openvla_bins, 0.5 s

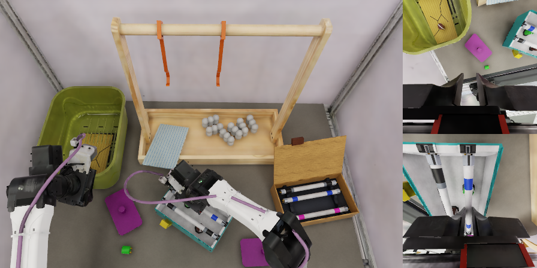R -12 245 970, -21 37 90, 56 -71 42, 15. L -336 175 820, 10 11 99, 97 23 -12, 34. Camera 1050, 1 -50 -86

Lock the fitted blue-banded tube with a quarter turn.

124 136 124 146 138 116 0 128 128 128 128 128 128 99
